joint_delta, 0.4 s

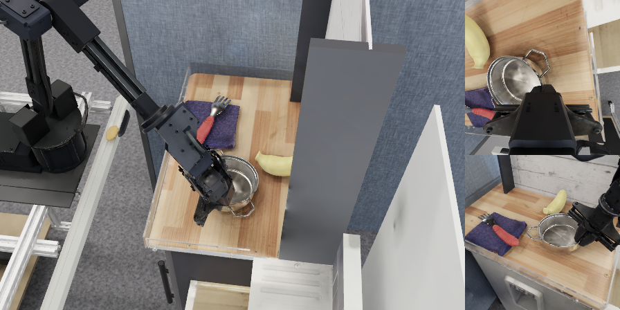R joints -25 15 25 21 54 -22, 287 -86 41, 8 29 -95, -25 -92 -30, 4. Camera 372 -522 711, -8 62 -78, 99 13 0

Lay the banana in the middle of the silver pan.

R495506508506492480535
